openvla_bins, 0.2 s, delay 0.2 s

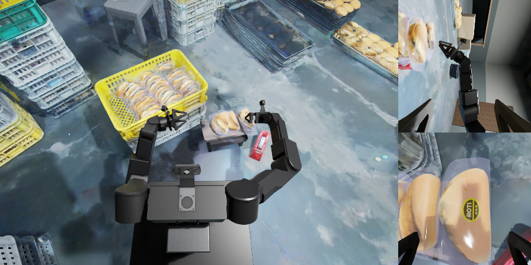R 341 -94 1342, -44 -7 89, 90 -5 44, 99. L -78 -79 1130, 94 -23 26, 10 -54 -83, 68. Camera 1445, 0 -46 -89

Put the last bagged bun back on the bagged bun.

128 129 129 128 128 128 255 128 128 128 128 128 128 174
